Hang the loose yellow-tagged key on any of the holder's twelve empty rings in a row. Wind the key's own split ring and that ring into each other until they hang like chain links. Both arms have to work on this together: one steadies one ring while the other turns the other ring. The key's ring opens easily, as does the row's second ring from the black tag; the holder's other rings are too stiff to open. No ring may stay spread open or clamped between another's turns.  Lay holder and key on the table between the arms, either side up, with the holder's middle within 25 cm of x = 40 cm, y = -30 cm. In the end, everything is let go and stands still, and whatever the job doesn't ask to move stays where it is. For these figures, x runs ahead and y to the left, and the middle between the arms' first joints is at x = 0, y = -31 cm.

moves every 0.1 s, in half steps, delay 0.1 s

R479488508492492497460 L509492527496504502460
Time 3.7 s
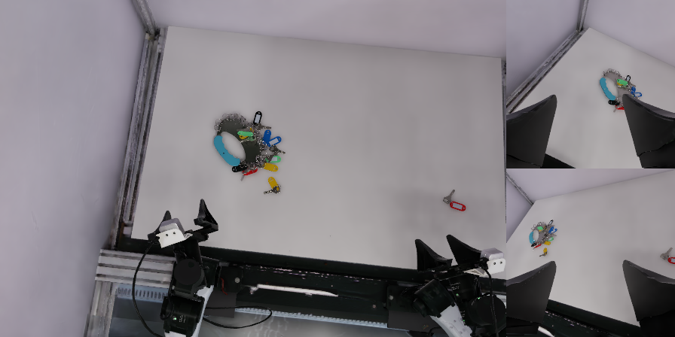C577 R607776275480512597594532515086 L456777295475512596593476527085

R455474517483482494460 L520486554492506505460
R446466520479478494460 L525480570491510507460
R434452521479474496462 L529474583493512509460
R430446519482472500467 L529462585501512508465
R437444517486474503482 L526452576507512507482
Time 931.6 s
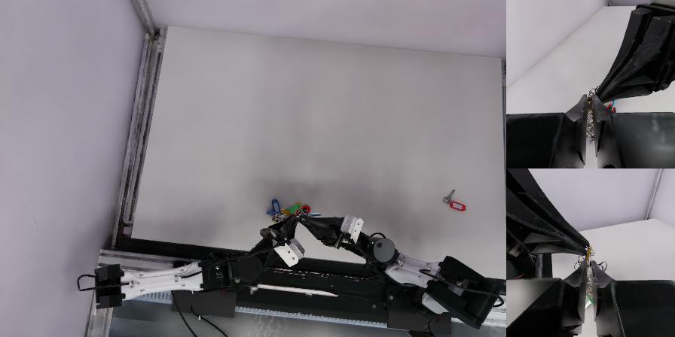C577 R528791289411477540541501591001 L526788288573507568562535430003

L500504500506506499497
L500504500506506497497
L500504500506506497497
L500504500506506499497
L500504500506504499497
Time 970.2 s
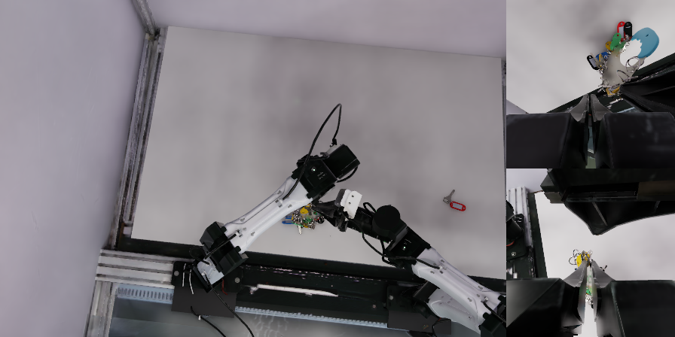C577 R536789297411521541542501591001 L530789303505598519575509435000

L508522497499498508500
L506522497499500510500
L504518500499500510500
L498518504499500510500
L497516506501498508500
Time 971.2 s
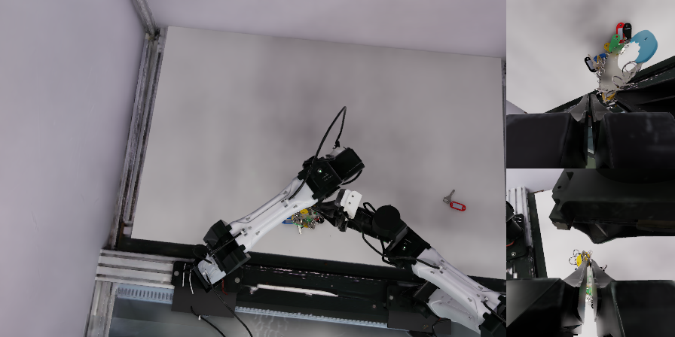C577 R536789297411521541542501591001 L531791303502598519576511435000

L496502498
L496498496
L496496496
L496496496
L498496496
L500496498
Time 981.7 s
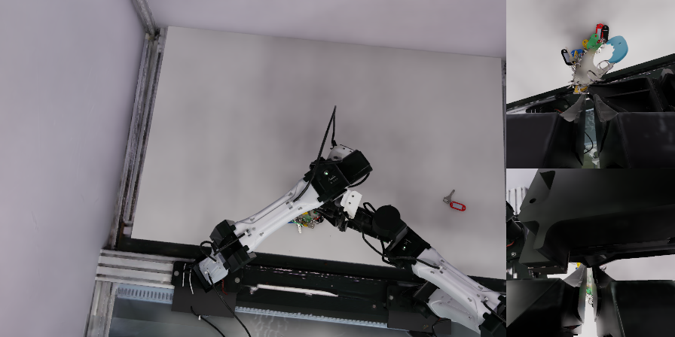C577 R536789297411521541542500591001 L538788298506599514591500458007

L472498503505456514500
L474498501505456514500
L476498499503456512500
L478498498503458512500
L480502498505458506500
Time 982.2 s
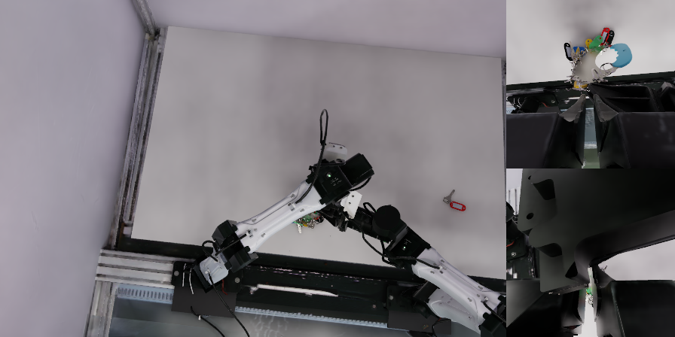C577 R536789297411521541542500591001 L538787297499599517598504483007

L484502500506468503500
L486502503506478503500
L488502503504488502500
L488502503504492504500
L488502501502494504500
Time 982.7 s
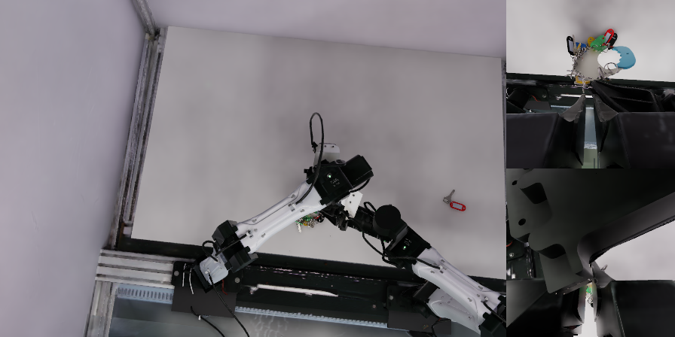C577 R537789298412521542543500590001 L537787297496598518600506494007

R498500496 L488502501502494504500
R500500496 L488502501
R498500496 L488502501
R498500496 L488502499
R497500494 L488502499
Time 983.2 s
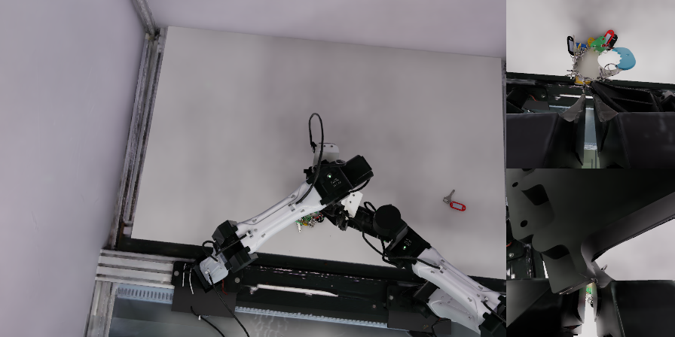C577 R537789298412521542543500590001 L537787297495598519600506496007

R497500494 L486502499500498500500
R498500496 L484502500500498496500
R498500496 L484502502499500492500
R498500496 L486494503499500488500
R498500496 L485490508499500488500
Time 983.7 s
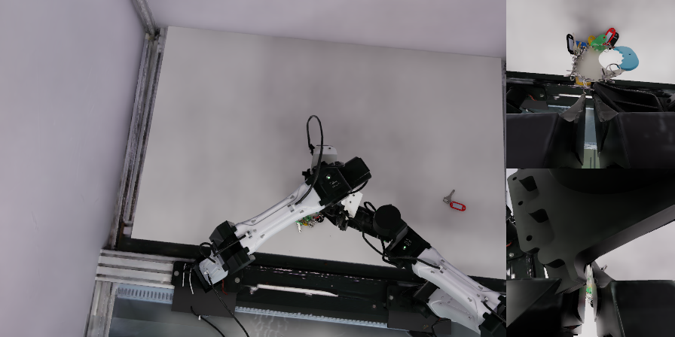C577 R537789298412521542543500590001 L537790296496598517600505497007

R500500496 L485490508499500488500
L481492510499500488500
L479494510499500488500
L479492512499502488500
L479492512499502488500
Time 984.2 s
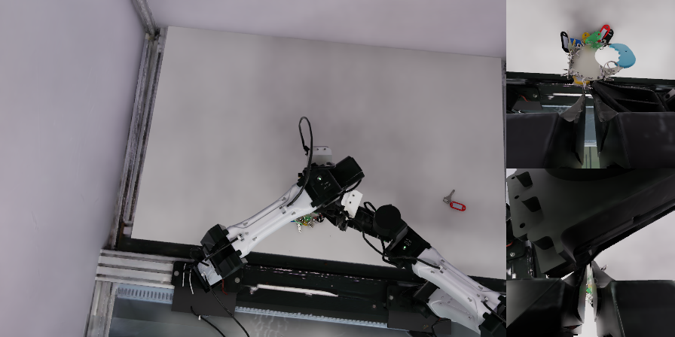C577 R537789298411521541542500591001 L536790295503599515600497499007

L479492512499502490500
L479494510499504490500
L481492510499504494500
L481492510
L481492510
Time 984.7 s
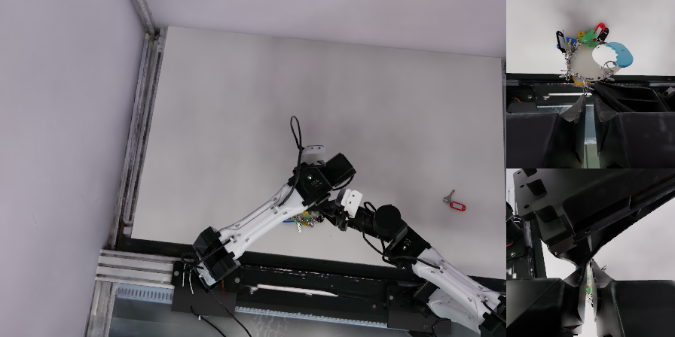C577 R537789298411521541542500591001 L536790296510599513600490500007

L481494510
L481494508
L486494503
L490498499
L494500499
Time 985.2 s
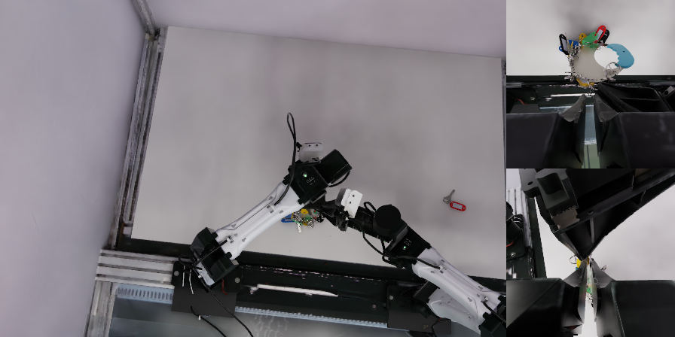C577 R537789298411521541542500591001 L534789297511598514599489498007

L496502498
hold
hold
hold
hold
hold
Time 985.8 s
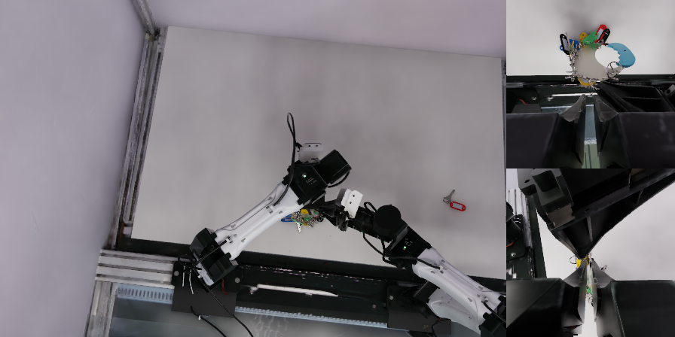C577 R537789297411520541542500591001 L534789297511599513599490497007

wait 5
L504502500
L506502499502500502500
L508504497502500504500
L508504497505500506500
L510504495503498506500
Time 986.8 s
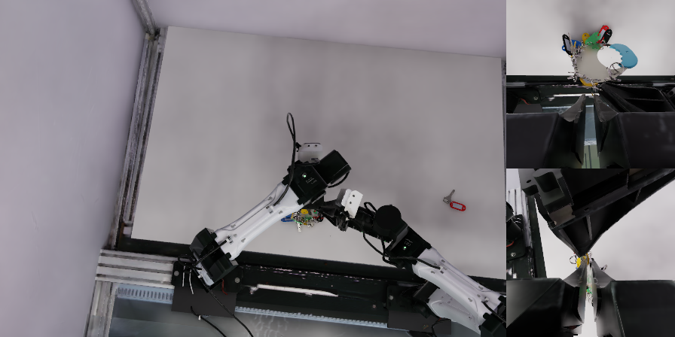C577 R537789297411520541542500591001 L533789297509599515600492498007

L514506495503500508500
L512506497
L512506501
L510506503
L510504503
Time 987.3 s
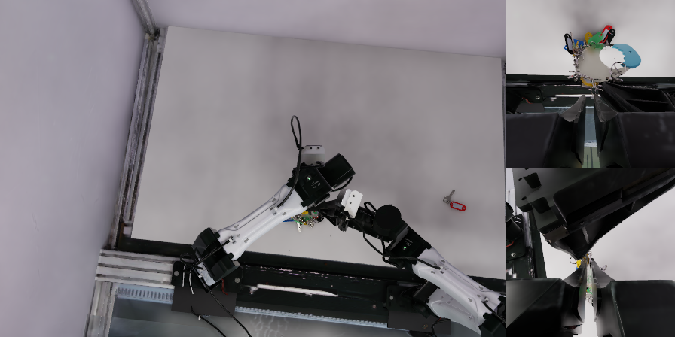C577 R537789297411520541542500591001 L533790296506599515600495497007

L510506503
L510508503
L510508503
L510510503
L510512503
L512514503
L512514503
L512512503
L512512503
L510512503
L510512503
L508512503
L506510503
L504506504
